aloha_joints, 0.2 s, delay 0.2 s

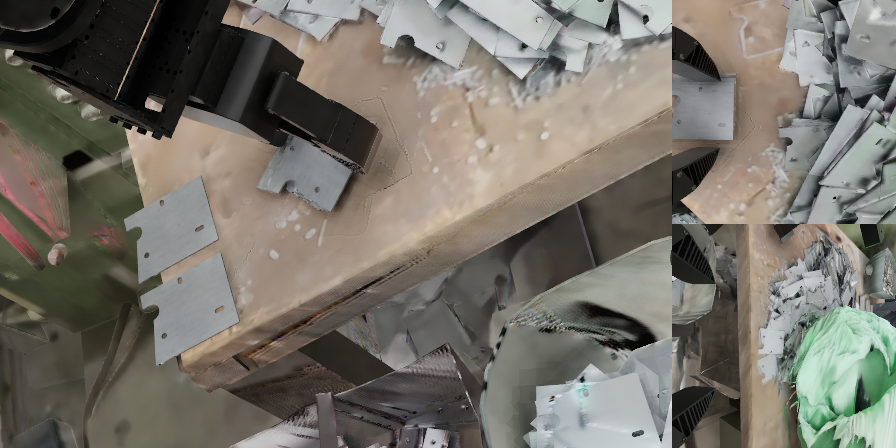R joints 22 -15 -15 -159 -40 78 -15, 374 -235 117, 81 11 -58, 13 -99 0, 94. L joints -86 3 -92 -40 86 75 0, 558 52 13, 10 -8 -99, -61 -79 0, 67. Camera 72 -243 702, 49 34 -80, -12 -88 -45
[-1.496, 0.055, -1.608, -0.706, 1.494, 1.309, 0.006, 0.71, 0.383, -0.264, -0.254, -2.783, -0.697, 1.367, -0.258, 1.00]

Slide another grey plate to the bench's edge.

[-1.498, 0.055, -1.607, -0.705, 1.494, 1.313, 0.007, 0.48, 0.383, -0.264, -0.254, -2.783, -0.697, 1.367, -0.258, 1.00]
